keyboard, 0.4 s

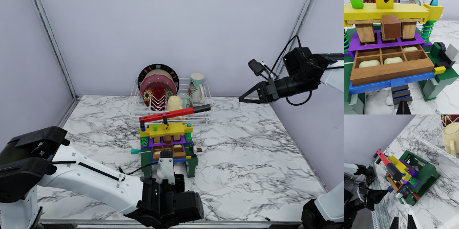R 236 344 494, -89 44 12, 40 60 70, 9. L 3 536 352, 13 34 93, 99 -9 -10, 0. Camera 652, 1 64 77, 100 -2 0

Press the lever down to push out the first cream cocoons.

R> a33 r7 w7 i11 q12 l5 x1
